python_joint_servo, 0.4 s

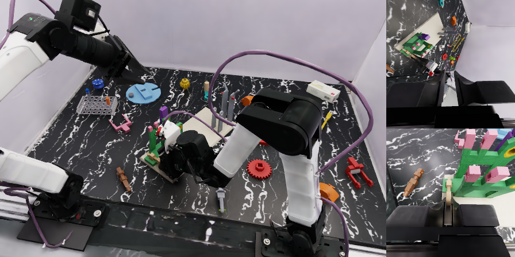R joints 67 108 36 49 5 2, 191 95 27, 44 80 -40, 88 -48 0, 12. L joints -20 61 77 -57 15 -67, 231 139 317, 61 -50 -62, 34 -54 77, 24. Camera -351 -97 716, 71 13 -69, 18 -98 0
right.servo_j([1.165, 1.891, 0.621, 0.852, 0.080, 0.040])
right.gripper.move(0.012)
left.servo_j([-0.346, 1.071, 1.347, -0.994, 0.262, -1.162])
left.gripper.move(0.024)

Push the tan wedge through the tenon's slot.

right.servo_j([1.168, 1.904, 0.602, 0.952, 0.090, 0.051])
right.gripper.move(0.000)
left.gripper.move(0.023)
